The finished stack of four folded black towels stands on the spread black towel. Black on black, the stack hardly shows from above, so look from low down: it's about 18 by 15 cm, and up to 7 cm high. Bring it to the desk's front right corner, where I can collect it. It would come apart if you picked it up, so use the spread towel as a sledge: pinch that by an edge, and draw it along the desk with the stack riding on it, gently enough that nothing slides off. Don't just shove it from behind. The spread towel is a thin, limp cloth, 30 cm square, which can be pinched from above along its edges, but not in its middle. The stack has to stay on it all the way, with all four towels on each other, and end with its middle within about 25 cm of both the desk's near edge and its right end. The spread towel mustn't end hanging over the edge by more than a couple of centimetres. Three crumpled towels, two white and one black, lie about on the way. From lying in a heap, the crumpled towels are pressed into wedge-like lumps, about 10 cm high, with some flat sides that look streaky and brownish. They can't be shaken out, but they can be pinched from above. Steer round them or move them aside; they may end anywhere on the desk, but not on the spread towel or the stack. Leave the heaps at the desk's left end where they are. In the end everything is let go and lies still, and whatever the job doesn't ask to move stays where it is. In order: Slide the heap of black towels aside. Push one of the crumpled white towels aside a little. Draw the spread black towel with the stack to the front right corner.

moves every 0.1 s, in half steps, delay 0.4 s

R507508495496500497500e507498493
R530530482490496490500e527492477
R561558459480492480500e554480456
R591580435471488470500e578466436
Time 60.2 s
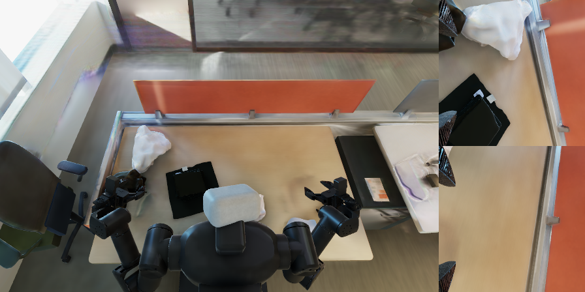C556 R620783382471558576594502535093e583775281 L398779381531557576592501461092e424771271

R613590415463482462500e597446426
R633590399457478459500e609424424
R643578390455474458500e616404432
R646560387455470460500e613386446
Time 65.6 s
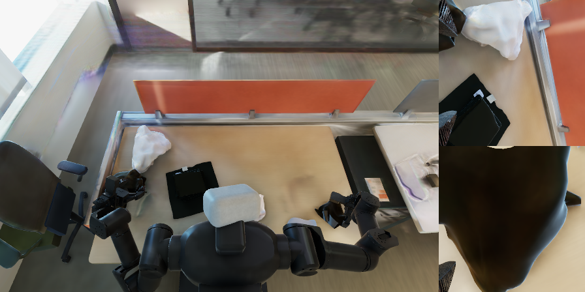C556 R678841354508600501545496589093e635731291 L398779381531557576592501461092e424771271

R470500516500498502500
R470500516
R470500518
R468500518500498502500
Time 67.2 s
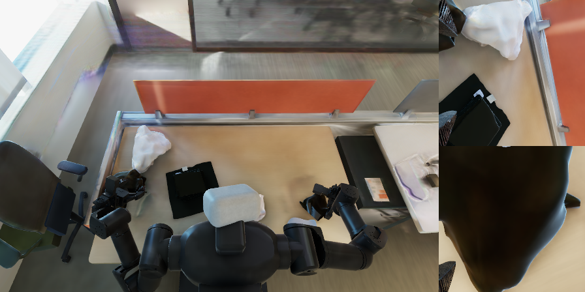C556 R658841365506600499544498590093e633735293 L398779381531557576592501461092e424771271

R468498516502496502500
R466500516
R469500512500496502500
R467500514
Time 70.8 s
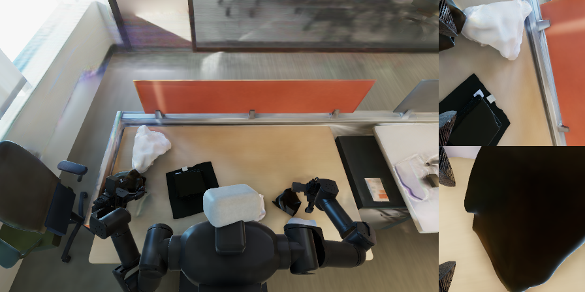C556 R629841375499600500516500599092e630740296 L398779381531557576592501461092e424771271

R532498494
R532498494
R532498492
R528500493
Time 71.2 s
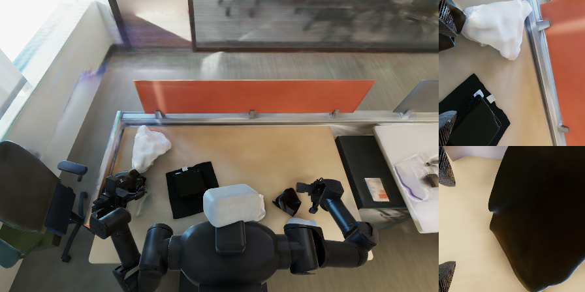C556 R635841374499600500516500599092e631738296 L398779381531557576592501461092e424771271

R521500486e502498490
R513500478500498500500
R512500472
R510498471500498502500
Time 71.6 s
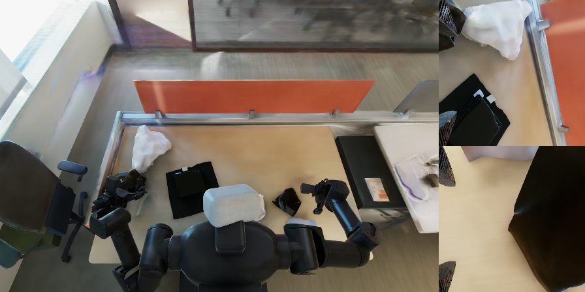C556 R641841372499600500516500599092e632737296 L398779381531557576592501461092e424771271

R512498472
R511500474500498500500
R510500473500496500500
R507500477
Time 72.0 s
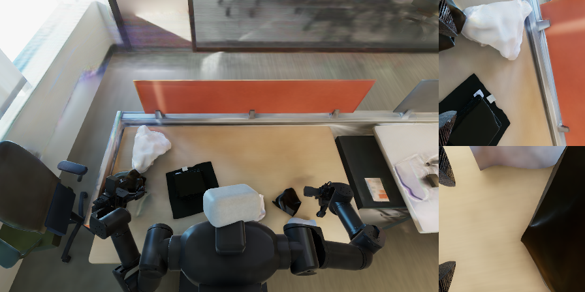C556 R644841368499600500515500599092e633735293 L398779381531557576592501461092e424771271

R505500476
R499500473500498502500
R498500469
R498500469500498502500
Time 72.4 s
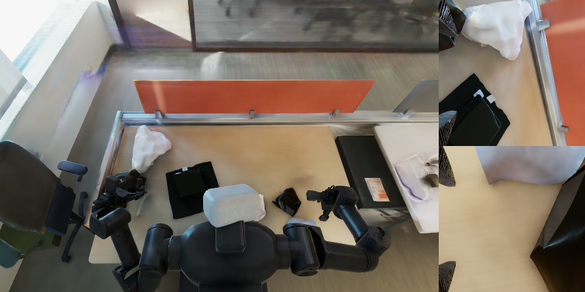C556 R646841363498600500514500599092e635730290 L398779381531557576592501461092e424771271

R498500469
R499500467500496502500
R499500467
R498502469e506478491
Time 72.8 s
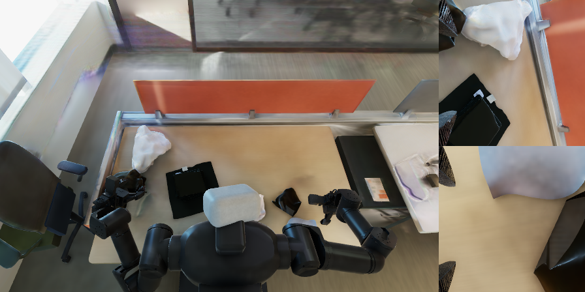C556 R646841358497600501513500599092e637726288 L398779381531557576592501461092e424771271

R498502469498496500500e506480493
R498502469
R498500469500498502500
R497500467
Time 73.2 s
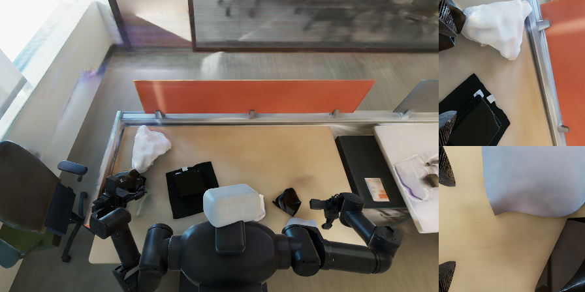C556 R646841352496600501511499599092e639719286 L398779381531557576592501461092e424771271

R497502465498496502500
R497502467
R498500469
R495500473502498502500
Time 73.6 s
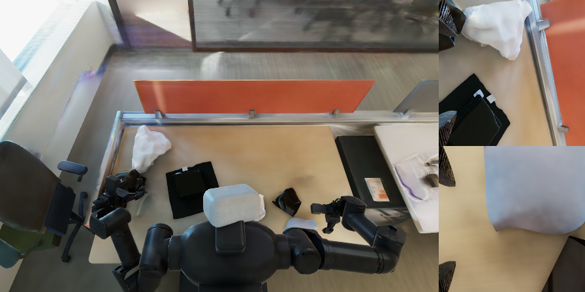C556 R646841346495600501510499600092e640715284 L398779381531557576592501461092e424771271

R488500477
R482500478
R478500479
R478500479500498502500
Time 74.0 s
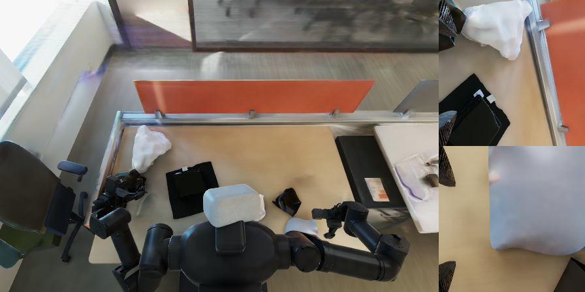C556 R646841340495600500508500600092e639716278 L398779381531557576592501461092e424771271

R478500479
R478500479
R480500478500498502500
R476498487
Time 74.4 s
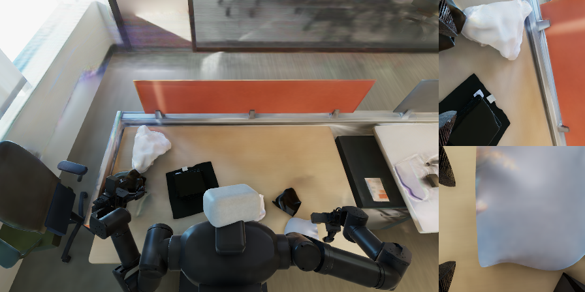C556 R642841335494600501507500600092e638717272 L398779381531557576592501461092e424771271

R472498496
R467500503
R467500501
R467500501
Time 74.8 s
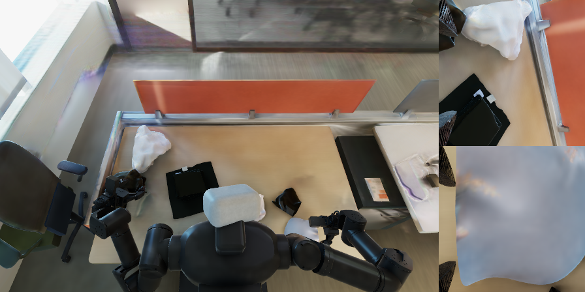C556 R638841331493600500506500600092e637718268 L398779381531557576592501461092e424771271

R467500501
R467500501
R469498502
R471496502
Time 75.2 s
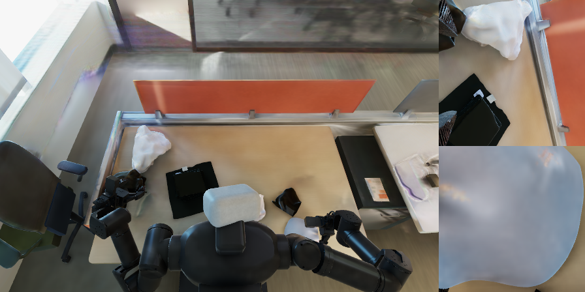C556 R633841331493600500506500600092e637718267 L398779381531557576592501461092e424771271

R469494502
R467494501
R467494503
R467494501
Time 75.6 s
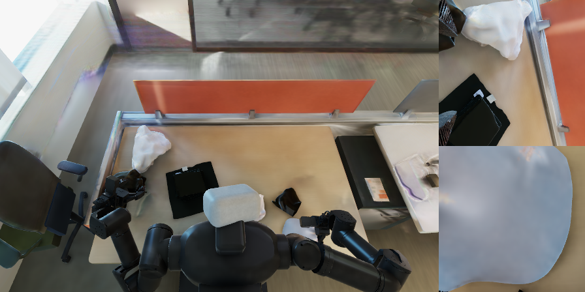C556 R626841331493600500506500600092e637719267 L398779381531557576592501461092e424771271

R467494503
R475494503
R491484502500500500492
R505476503500502500492
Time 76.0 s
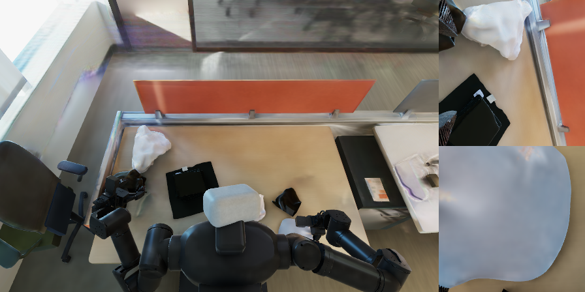C556 R621840331493600500506500600092e637719267 L398779381531557576592501461092e424771271

R511472504502504498493
R511472504502504498500
R512472502500504500500
R513472505500504500500
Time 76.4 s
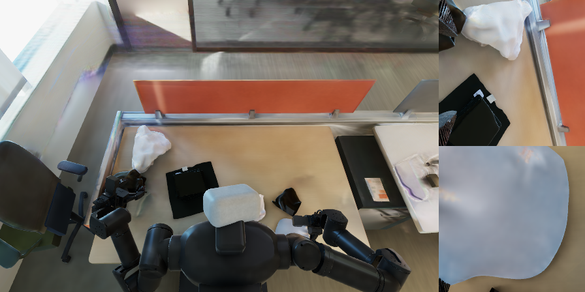C556 R618838332493600500507501600088e636719266 L398779381531557576592501461092e424771271

R511472504
R508476502502504500500
R505474503500508498481
R501472504500510498481
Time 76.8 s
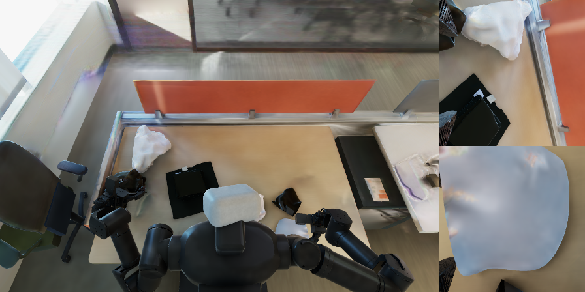C556 R621833332493600500509500600084e636718262 L398779381531557576592501461092e424771271

R498468508502510500485
R499470506500510500494
R499470506500510498500
R498468508500510498500
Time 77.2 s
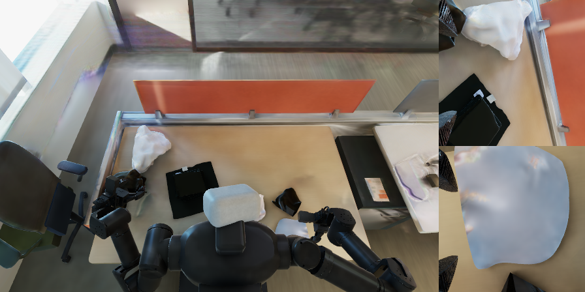C556 R622828332494600500514500599077e635718259 L398779381531557576592501461092e424771271

R498470508500510500500
R498470508502510500484
R498468508502512498484
R498468508500512498487
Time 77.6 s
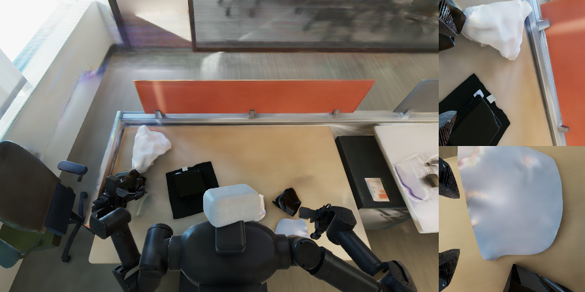C556 R622822333495600500521501598066e634718257 L398779381531557576592501461092e424771271

R498468510500510498495
R498468508502510500500
R496474507502508500500
R499476506502510498493
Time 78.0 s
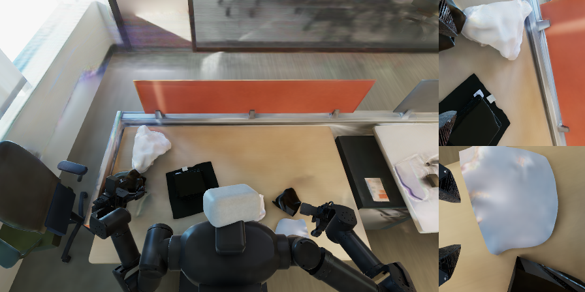C556 R623816334496600501529501596053e633718255 L398779381531557576592501461092e424771271

R498472508500510498493
R499478506500506500494
R498488508
R497496504
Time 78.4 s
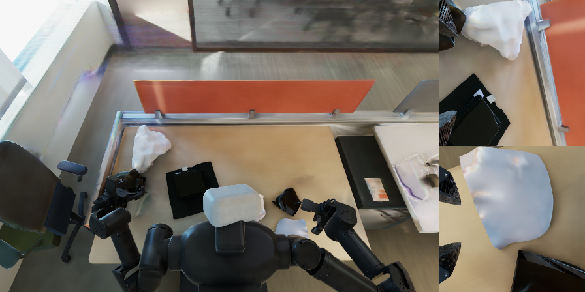C556 R623811334496600501536500593050e633719255 L398779381531557576592501461092e424771271

hold
hold
hold
hold
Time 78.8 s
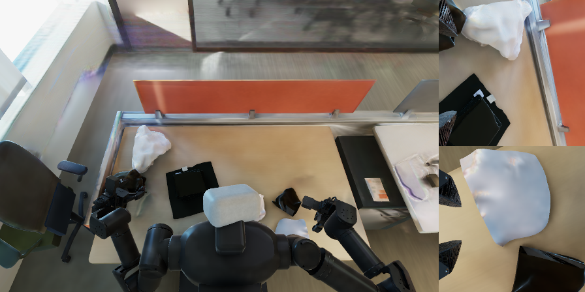C556 R623808335497600501539500592044e633719255 L398779381531557576592501461092e424771271

hold
R500500502e500500500
R496500507502498500500e503496505
R492502517504496503500e506492511
R491502525505494503500e511488518
R489504533505494503500e515484528
R481504541507494506500e518482534
R475504550509492506500e518480540
R470504555511492506500e519478547
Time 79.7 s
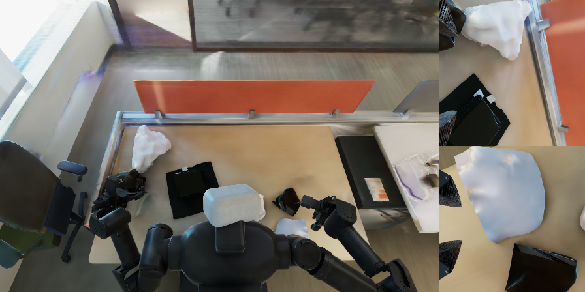C556 R620808339495600504537498593044e634718258 L398779381531557576592501461092e424771271

R461504559512492511500e518476553
R452502564512494513500e516476560
R445500570512496513500e515476568
R433498576514496513500e511478574
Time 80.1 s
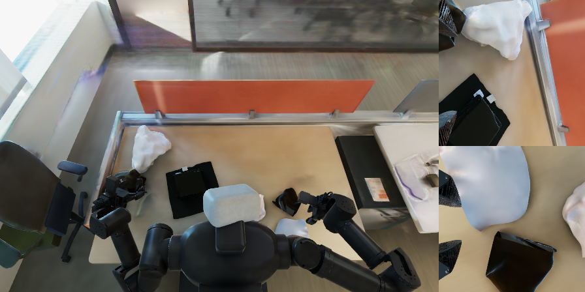C556 R614808349489599510533494594044e637714266 L398779381531557576592501461092e424771271

R427496579515498515500e509478577
R417492579514500519500e504478580
R410490580512502519500e499482586
R404490580512506519500e492486590
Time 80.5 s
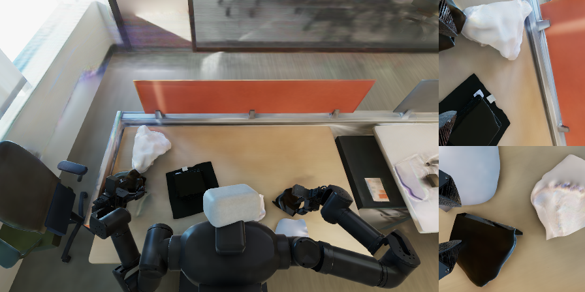C556 R604808361480596518531489595044e640710277 L398779381531557576592501461092e424771271

R396488581512510521500e486490591
R394488578510514520500e479492592
R395486576510516520500e473496591
R391486572508518520500e467500589
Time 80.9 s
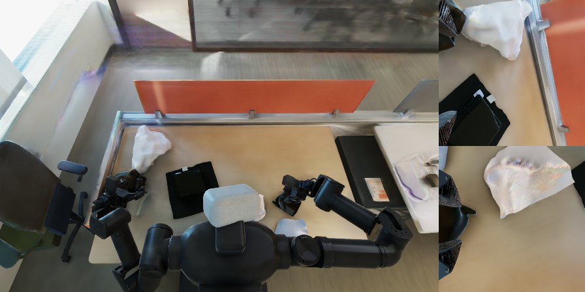C556 R585806378467590529534483592044e640705294 L398779381531557576592501461092e424771271

R395490566502522519500e462504588
R396492560501524516500e454508587
R399496553499528516500e451512582
R402502541497528514500e446516575
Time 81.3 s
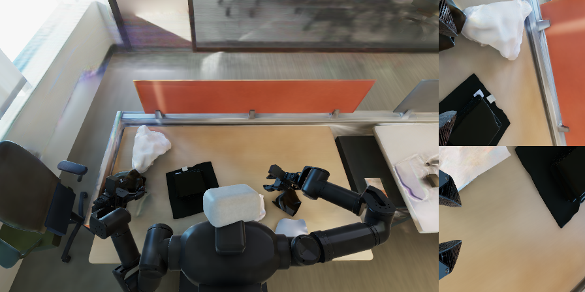C556 R562803394457581540547483586044e636704312 L398779381531557576592501461092e424771271

R409508535494528511500e443518570
R412512523490530508500e438520565
R420516512489530506500e437522559
R425520499485528503500e436524552
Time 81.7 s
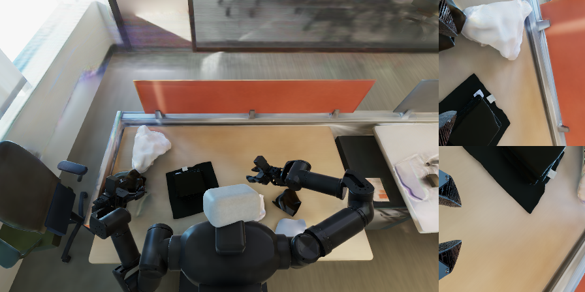C556 R541801406456576549565490575044e627706329 L398779381531557576592501461092e424771271

R433524490484526501500e437524546
R436522483484524499500e437524540
R444524474482524496500e440522535
R449522469480522496500e443522529
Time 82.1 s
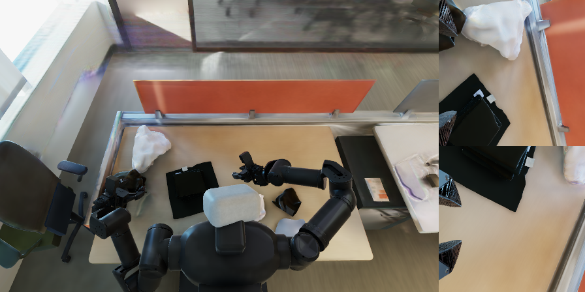C556 R523804410465578551582500557044e613710343 L398779381531557576592501461092e424771271

R454522464483518494500e446520524
R462518466485516493500e451518519
R467518463485512493500e458516514
R474512468487510495500e465514511
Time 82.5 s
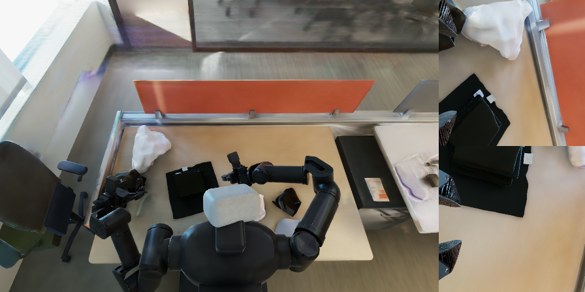C556 R512808405474584547590504543044e602714350 L398779381531557576592501461092e424771271

R481510474489508496500e474510507
R487508483493508496500e480508506
R492504490496504497500e487506503
R496502497e496502501
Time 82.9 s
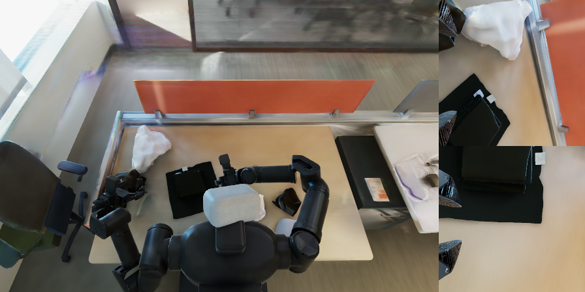C556 R504812396483591538595504532044e592717354 L398779381531557576592501461092e424771271

hold
hold
hold
hold
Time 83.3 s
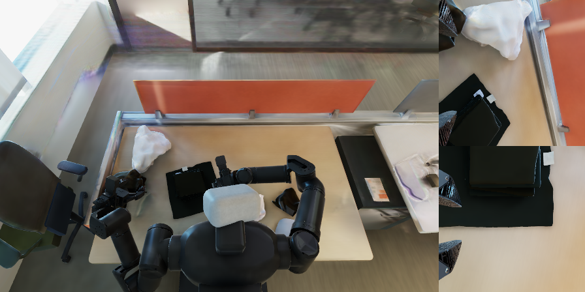C556 R502813394486593535595503530044e589719355 L398779381531557576592501461092e424771271

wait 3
R502546500e493522496
R507632495e476562487
R516658481e473574482
R517596477e486542487
R506524493
R499498504
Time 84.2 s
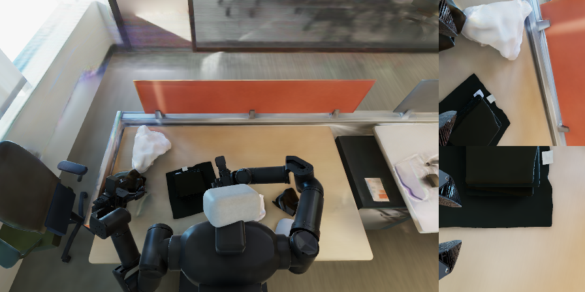C556 R502819395485592536596504529044e588721355 L398779381531557576592501461092e424771271

hold
hold
hold
hold
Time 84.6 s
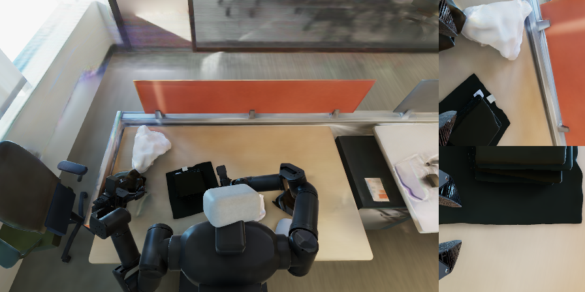C556 R504835392487593535596503529044e584730353 L398779381531557576592501461092e424771271

hold
R500504502
R498508502
R498512502
R498512498
R500512500
R500512500
R498510500
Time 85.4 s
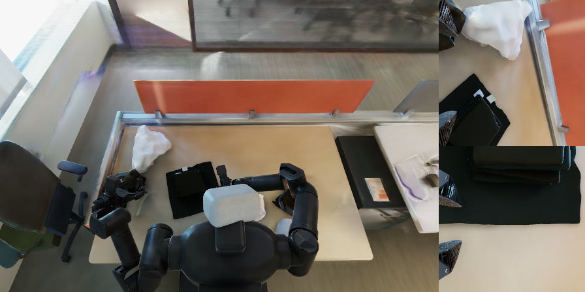C556 R503836393486593535596503529044e584730353 L398779381531557576592501461092e424771271

R498510498
R498510500
R498512500
R498512500
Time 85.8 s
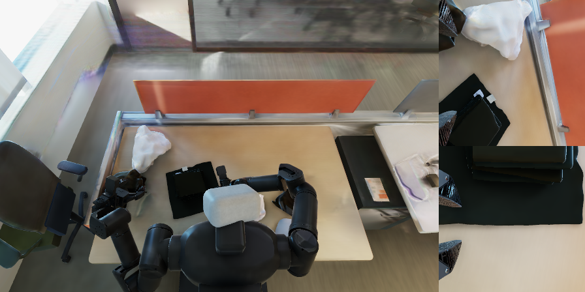C556 R503838393486593535596503529044e583731353 L398779381531557576592501461092e424771271

R498512498
R500512498
R500508498500500500460
R500506500500500500460
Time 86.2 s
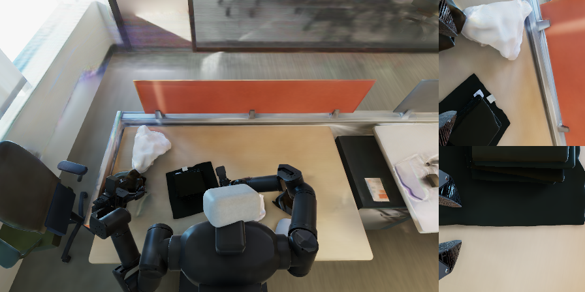C556 R503839393486593535596503529044e582731353 L398779381531557576592501461092e424771271

R500504500500500500465
R502504498500500500484
R502504498498500500492
R502502498498500500492
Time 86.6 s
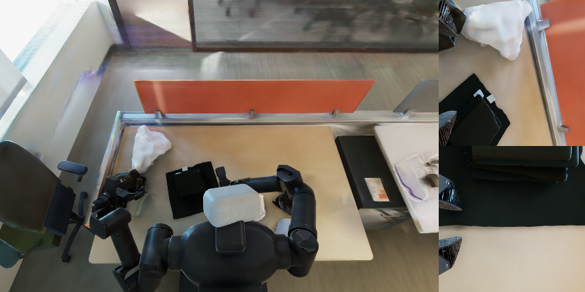C556 R502840393486592535596503529025e581732352 L398779381531557576592501461092e424771271

R502502498500500498492
hold
hold
hold
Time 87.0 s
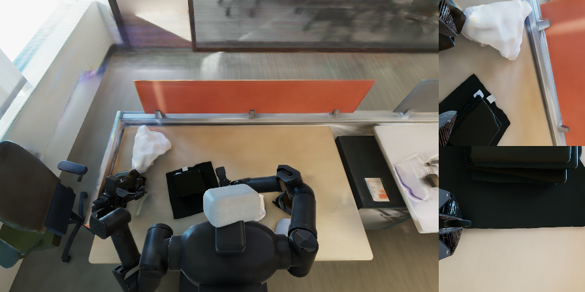C556 R502841393486592535596504529009e581732352 L398779381531557576592501461092e424771271

hold
R506500501
R513498507
R522496515498498500492
R526496522
R529494526
R524496521
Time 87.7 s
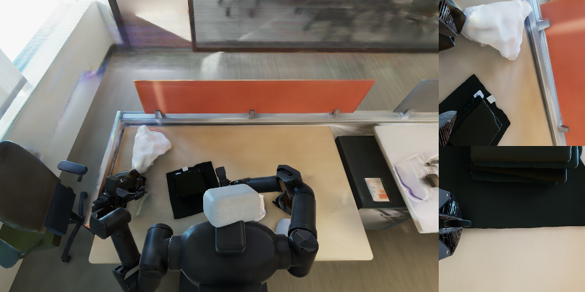C556 R503841394486592535596503529009e582732353 L398779381531557576592501461092e424771271

R524496521502500500492
R524496523
R529496526
R529496528
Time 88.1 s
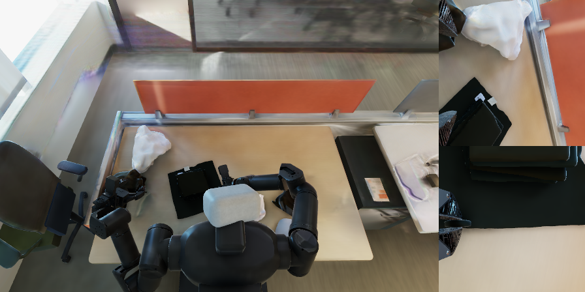C556 R507840396486593534595503531009e584730353 L398779381531557576592501461092e424771271

R529496528
R531496529502500498492
R529496526
R528496524
